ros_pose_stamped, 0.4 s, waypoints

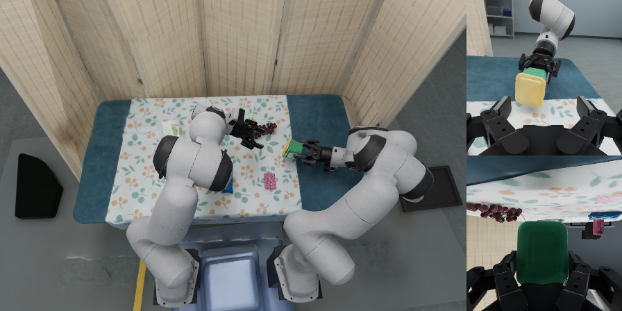R 489 -311 106, 33 92 -19, -94 34 0, 60. L 503 -135 194, -20 -90 -38, -98 17 12, 85. Camera -174 29 1264, 49 -2 -87, -3 -100 1
right_pose: {position: {x: 0.4888, y: -0.3114, z: 0.1055}, orientation: {x: -0.444, y: 0.632, z: 0.367, w: 0.518}}
right_gripper: {position: 0.0604}
left_pose: {position: {x: 0.5027, y: -0.1347, z: 0.1943}, orientation: {x: 0.561, y: -0.611, z: 0.319, w: 0.458}}
left_gripper: {position: 0.0849}

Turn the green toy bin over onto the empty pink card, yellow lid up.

right_pose: {position: {x: 0.4919, y: -0.2833, z: 0.1449}, orientation: {x: -0.445, y: 0.605, z: 0.396, w: 0.528}}
right_gripper: {position: 0.0398}
left_pose: {position: {x: 0.5156, y: -0.1478, z: 0.1933}, orientation: {x: 0.522, y: -0.623, z: 0.343, w: 0.471}}
left_gripper: {position: 0.0850}
